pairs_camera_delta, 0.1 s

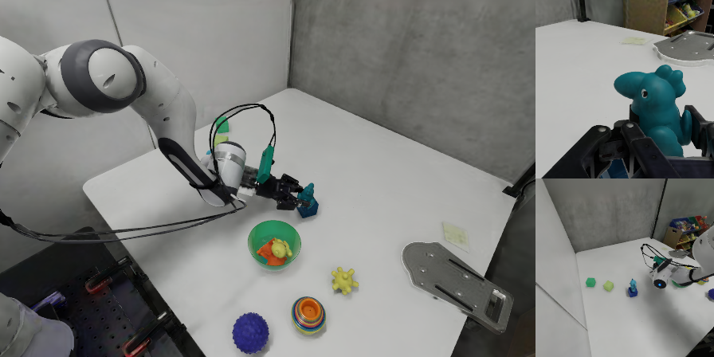R 125 63 881, 95 29 10, -13 68 -72, 46. Camera 750, 2 -72 -69

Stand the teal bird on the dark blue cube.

position x=+8 y=-22 z=+10 rotation rx=+0.8 ry=+2.3 rz=-3.9 grip=-40
